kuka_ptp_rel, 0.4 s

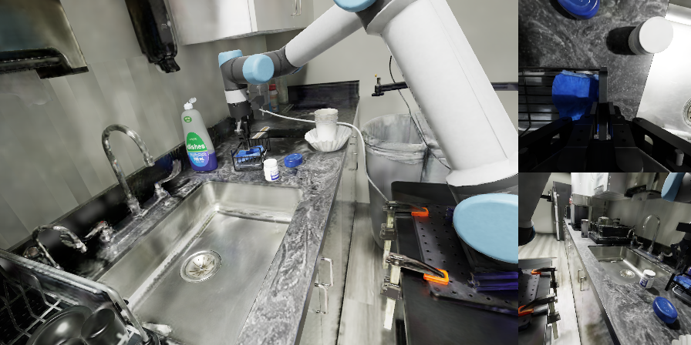R joints -210 -57 79 -111 -90 140, 665 -233 256, -1 1 -100, -16 99 1, 11. Camera 284 524 574, 37 -81 -46, -93 -35 -15

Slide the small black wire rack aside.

PTP_REL {A1 -0.01, A2 0.04, A3 -0.05, A4 0.02, A5 0.00, A6 -0.01}
GRIP(0.3)
